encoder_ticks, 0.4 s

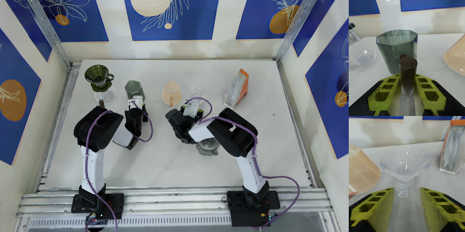R joints 46 121 58 19 59 38, 412 -94 47, 87 -33 -37, -34 -94 4, 48. L joints -26 119 38 62 -26 -5, 445 171 46, 95 2 -31, 1 -100 -4, 18. Camera -170 3 967, 51 -1 -86, -2 -100 -1
2568,3424,2710,2266,2714,2480,48,1757,3405,2477,2752,1754,1990,18

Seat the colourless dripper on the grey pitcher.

2563,3429,2725,2285,2706,2458,31,1757,3405,2476,2746,1752,1989,0
